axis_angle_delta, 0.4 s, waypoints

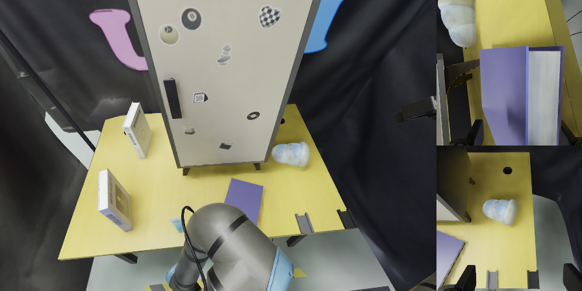R 380 -436 573, 47 0 -88, 1 -100 0, 88. L 310 -39 52, 84 -34 -42, -39 16 -91, 73. Camera 76 49 915, 61 -6 -79, -10 -100 0

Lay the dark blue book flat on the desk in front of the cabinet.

left position: -2.6 1.1 0.9; rotation: 0.37 0.93 0.03 9.3; gripper: 7.3
